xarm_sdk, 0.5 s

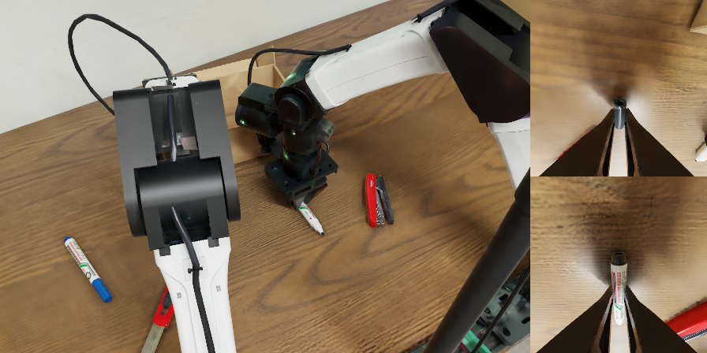R 329 -49 14, -2 -1 -100, 0 -100 1, 14. L 391 117 21, -2 -1 -100, -1 -100 1, 14. Camera -93 260 694, 56 -32 -76, -50 -87 0
right.set_servo_cartesian([329.0, -49.2, 13.8, 179.6, 1.4, 0.2])
right.set_gripper_position(128)
left.set_servo_cartesian([391.2, 116.8, 20.9, 179.7, 1.4, -0.6])
left.set_gripper_position(127)

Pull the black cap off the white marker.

right.set_servo_cartesian([329.0, -49.2, 13.8, 179.7, 1.4, 0.3])
right.set_gripper_position(0)
left.set_servo_cartesian([390.8, 124.1, 16.9, 180.6, 1.4, 0.4])
left.set_gripper_position(0)
